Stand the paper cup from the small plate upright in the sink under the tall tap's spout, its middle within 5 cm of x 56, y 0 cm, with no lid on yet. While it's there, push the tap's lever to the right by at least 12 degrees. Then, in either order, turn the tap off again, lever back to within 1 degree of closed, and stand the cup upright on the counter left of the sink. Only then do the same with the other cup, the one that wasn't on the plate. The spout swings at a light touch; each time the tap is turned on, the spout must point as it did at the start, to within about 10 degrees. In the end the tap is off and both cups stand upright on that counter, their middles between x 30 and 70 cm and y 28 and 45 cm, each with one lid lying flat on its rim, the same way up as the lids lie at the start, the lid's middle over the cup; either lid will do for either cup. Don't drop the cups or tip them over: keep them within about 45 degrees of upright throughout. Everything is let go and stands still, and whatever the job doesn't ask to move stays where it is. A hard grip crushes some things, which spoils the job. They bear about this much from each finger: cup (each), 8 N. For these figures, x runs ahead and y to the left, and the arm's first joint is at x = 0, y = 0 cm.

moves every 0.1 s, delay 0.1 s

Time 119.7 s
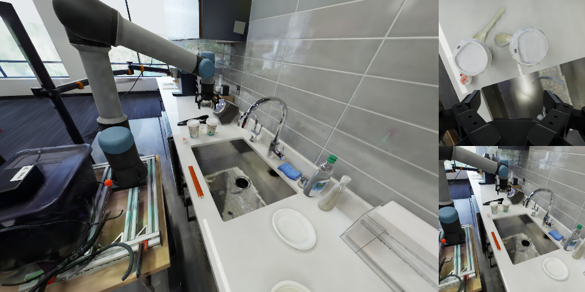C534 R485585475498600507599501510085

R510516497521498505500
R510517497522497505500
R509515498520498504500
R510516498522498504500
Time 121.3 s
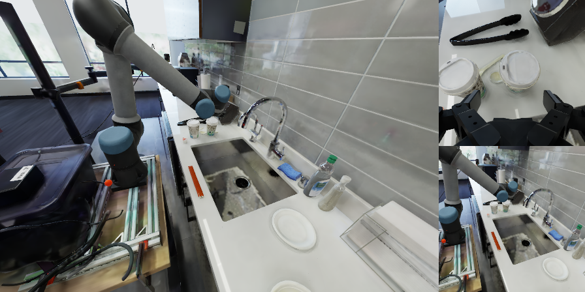C534 R493600475481571567598507521085

R505512503515499504500
R504511503514499503500
R504510503512499503500
R504509503511499503500
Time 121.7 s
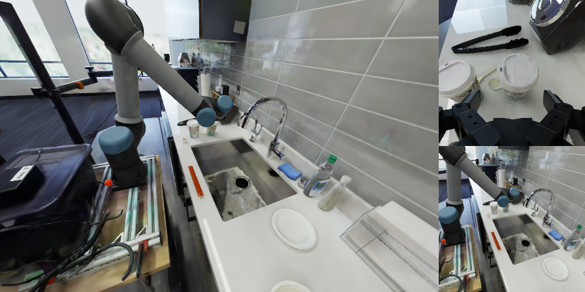C534 R494603476478562575597507523085

R503509503510499503500
R503508503509499503500
R502507502508499502500
R502506502507499502500
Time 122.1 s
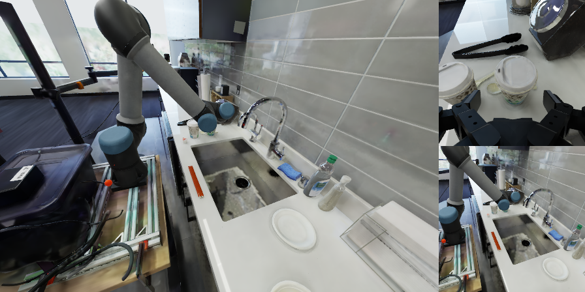C534 R495604477476555580597507524085

R502506502507500502500
R502506501506500502500
R502505501506500502500
R501505501505500501500
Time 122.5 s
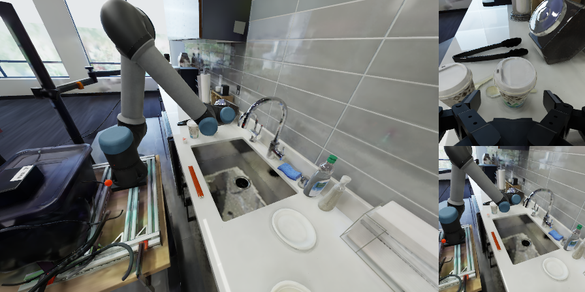C534 R496605477475551583597507525085

R501505501505499501500
R501505501505499501500
R501505502505499501500
R502504502505500502500
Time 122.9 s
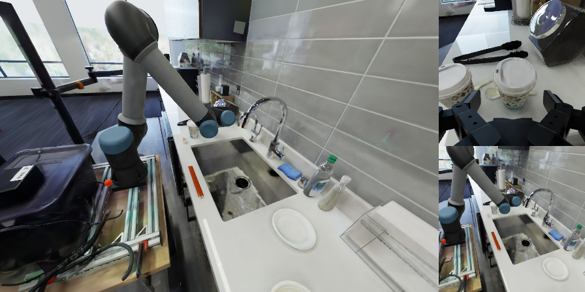C534 R496606477474547584596506526085

R502504502504500502500
R503504501504500501500
R503504501504500501500
R503504501505500501500
